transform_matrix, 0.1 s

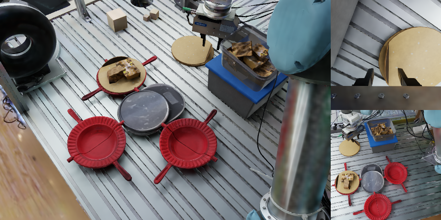R 620 -242 53, 0 0 -100, 86 52 0, 43. Camera 141 399 729, 44 -39 -81, -65 -76 2
matrix: -0.515 0.857 -0.002 0.620 0.857 0.515 -0.003 -0.242 -0.001 -0.003 -1.000 0.053; gripper: 0.043

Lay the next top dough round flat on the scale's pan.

matrix: -0.514 0.858 -0.002 0.620 0.858 0.514 -0.003 -0.242 -0.002 -0.003 -1.000 0.040; gripper: 0.044
